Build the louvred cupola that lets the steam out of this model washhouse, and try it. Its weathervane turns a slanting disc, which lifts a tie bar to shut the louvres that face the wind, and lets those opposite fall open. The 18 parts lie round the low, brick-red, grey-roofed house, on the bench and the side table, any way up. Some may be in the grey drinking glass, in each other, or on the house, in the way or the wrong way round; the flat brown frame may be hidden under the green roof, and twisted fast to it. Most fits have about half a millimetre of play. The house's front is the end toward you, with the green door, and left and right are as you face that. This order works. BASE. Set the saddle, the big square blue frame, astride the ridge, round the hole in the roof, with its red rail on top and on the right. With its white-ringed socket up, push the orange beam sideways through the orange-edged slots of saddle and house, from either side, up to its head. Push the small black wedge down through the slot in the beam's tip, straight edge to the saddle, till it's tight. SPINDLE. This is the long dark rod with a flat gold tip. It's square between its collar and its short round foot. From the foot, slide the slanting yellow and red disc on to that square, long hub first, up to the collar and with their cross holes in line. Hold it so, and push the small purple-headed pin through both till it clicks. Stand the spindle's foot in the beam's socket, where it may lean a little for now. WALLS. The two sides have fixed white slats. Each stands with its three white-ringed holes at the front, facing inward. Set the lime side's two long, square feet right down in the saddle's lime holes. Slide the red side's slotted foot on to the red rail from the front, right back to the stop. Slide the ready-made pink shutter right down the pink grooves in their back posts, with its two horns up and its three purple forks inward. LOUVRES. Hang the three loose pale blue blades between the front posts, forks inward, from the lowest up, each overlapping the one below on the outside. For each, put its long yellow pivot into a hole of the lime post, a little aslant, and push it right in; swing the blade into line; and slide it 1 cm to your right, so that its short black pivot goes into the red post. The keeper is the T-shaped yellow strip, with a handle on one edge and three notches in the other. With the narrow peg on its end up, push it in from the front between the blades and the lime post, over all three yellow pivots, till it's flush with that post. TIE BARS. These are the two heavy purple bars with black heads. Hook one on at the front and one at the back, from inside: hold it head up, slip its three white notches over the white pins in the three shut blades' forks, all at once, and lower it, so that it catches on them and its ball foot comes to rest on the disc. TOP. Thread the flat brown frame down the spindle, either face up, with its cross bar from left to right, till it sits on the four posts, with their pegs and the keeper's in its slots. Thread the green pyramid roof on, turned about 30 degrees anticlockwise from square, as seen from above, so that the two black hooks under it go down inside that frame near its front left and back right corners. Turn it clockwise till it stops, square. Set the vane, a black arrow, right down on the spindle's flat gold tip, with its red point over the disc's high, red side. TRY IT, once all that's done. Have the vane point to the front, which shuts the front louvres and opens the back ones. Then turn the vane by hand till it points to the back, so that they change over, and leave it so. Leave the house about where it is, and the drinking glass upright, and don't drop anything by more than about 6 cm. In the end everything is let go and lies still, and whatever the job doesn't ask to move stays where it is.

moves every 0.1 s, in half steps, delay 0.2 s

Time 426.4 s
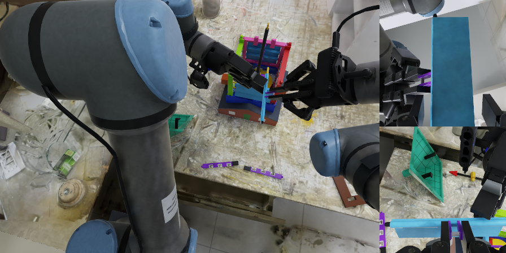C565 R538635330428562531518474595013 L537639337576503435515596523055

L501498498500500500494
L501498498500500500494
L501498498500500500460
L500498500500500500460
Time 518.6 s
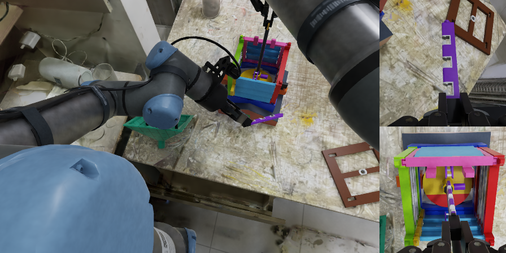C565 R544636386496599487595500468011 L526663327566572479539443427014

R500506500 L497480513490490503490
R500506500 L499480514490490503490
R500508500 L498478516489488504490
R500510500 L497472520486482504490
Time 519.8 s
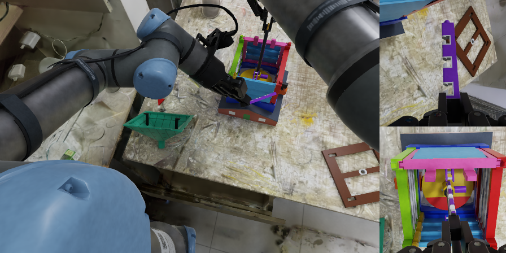C565 R544640386496599487595500468011 L525650336566572479560432458014

R501510498 L496480517486484504490
R500508500 L498480519486484504490
R500510500 L498478522485484506490
R500510500 L497476523482480506490
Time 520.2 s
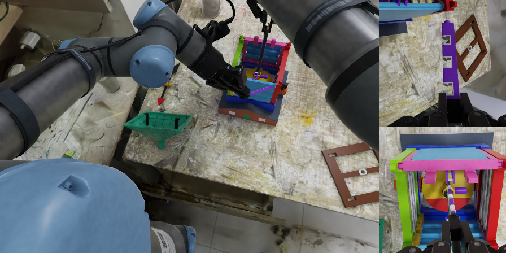C565 R544641386496599487595500468011 L525646339566572479566431471014

R501510498 L496482517486486504490
R501508498 L496482517486484504490
R501510498 L497480520485484503490
R500512500 L494478526481478505490
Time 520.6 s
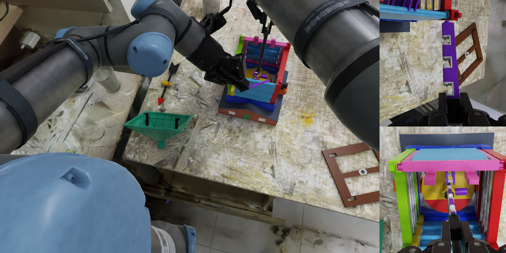C565 R544643386496599487595500468011 L524642342566572478570431484014

R500510500 L496486517488486503490
R500508500 L498484519486486504490
R501510498 L498482519485484506490
R501512498 L497478526479478507490
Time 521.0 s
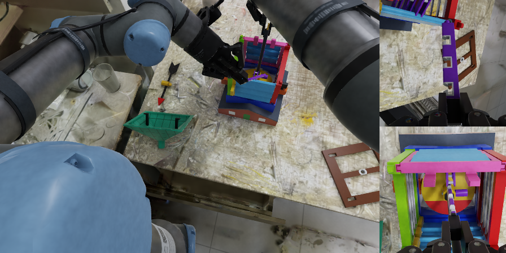C565 R544644387495599487595500468011 L523639346566572478573432498014

R500512500 L496482525479478507490
R500512500 L496482527479478507490
R500512500 L496482525481480505490
R501512498 L494484526479478507490
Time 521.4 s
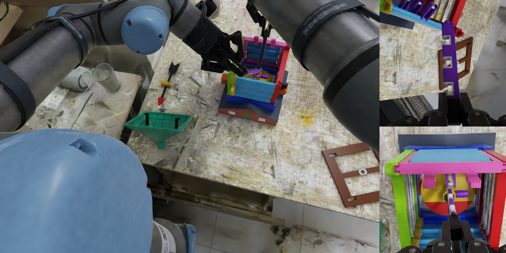C565 R544646387495599487595500468011 L523635350566571478575436517014

R500512500 L493484528479478507490
R501512498 L496486525481478508490
R502514501 L496486525479478507490
R501514498 L496486527478476505490
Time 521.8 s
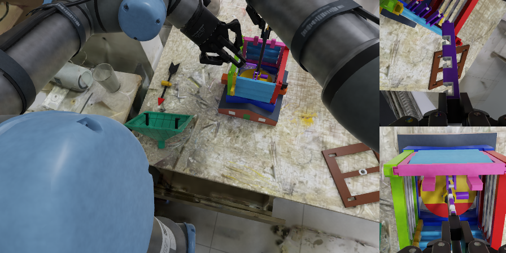C565 R544648387495599487595500468011 L522632355566571478574442535014

R502512501 L496488527481480505490
R501512498 L496490525482480506490
R502512501 L496490527479478507490
R501510498 L496490525481480505490
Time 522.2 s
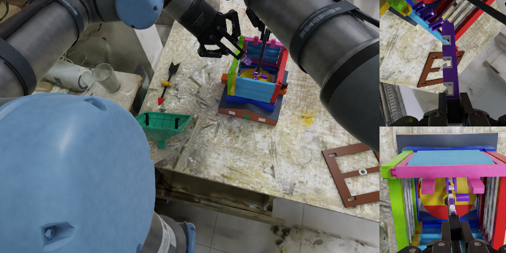C565 R544650387496599487595500468011 L521630359567571478570451552014

R501510498 L496492525479478507490
R501512498 L497492526479476507490
R502510501 L496494525481478508490
R502512501 L496494525482482506490
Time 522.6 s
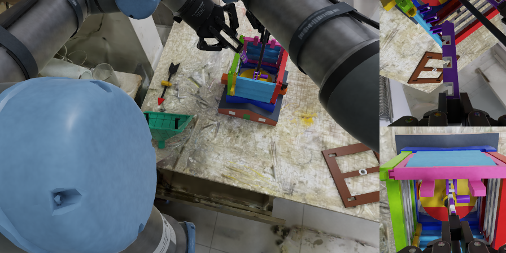C565 R544651387495599487595500468011 L521629364567571478563462568014

R502512501 L495496522482482506490
R501512498 L496496525481480505490
R501508498 L496498515488486503490
R501506498 L498498516489488501490
